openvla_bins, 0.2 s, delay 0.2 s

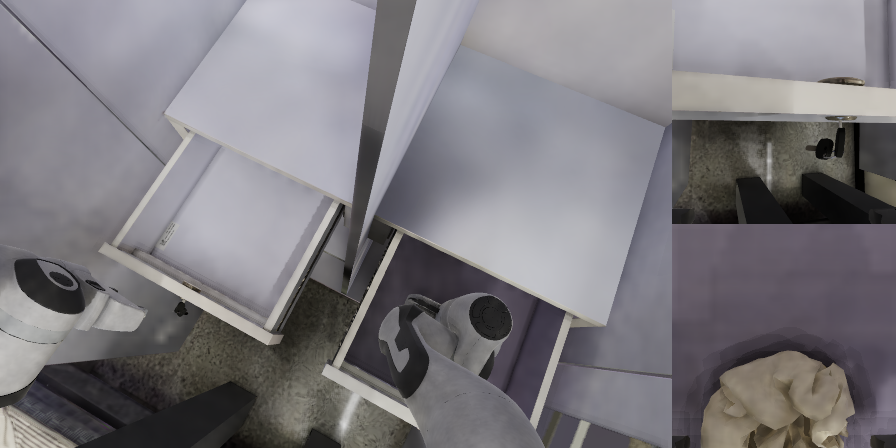R 242 227 864, 0 29 96, 89 43 -13, 77. L -406 149 728, 30 34 89, 85 33 -41, 77. Camera 758, 0 -28 -96

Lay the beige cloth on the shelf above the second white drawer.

122 133 101 133 130 127 255 128 128 128 128 128 128 253
